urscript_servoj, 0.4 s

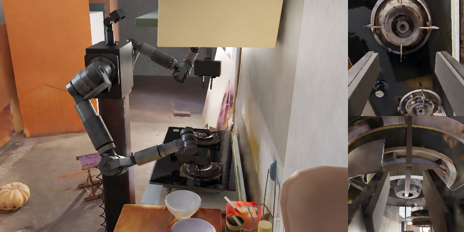R joints 126 -65 -98 -78 60 100 115, 475 -289 151, 13 55 -83, -97 24 0, 24. L joints -153 -93 134 -90 -53 131 -145, 510 211 422, 0 0 -100, 98 -21 0, 41. Camera 517 -1776 960, -10 93 -34, 99 10 0
servoj([2.2007, -1.1306, -1.7140, -1.3662, 1.0531, 1.7387, 2.0137]) # right
rq_move(179) # right
servoj([-2.6721, -1.6257, 2.3393, -1.5642, -0.9180, 2.2868, -2.5223]) # left
rq_move(126) # left

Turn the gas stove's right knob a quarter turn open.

servoj([2.2469, -1.0815, -1.6611, -1.4401, 1.1073, 1.8633, 2.0771]) # right
rq_move(80) # right
servoj([-2.6635, -1.6278, 2.3424, -1.5736, -0.9165, 2.2849, -2.5274]) # left
rq_move(127) # left
